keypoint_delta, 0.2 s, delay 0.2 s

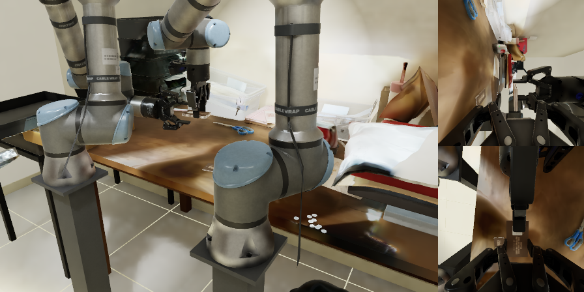R -68 361 1119, 0 100 0, 38 0 92, 49. L -109 368 1137, 92 1 -39, 1 -100 0, 66. Camera 520, 0 40 92, 100 0 0

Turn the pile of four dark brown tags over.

R499500500504499510496500491 L500500500500505500500495500
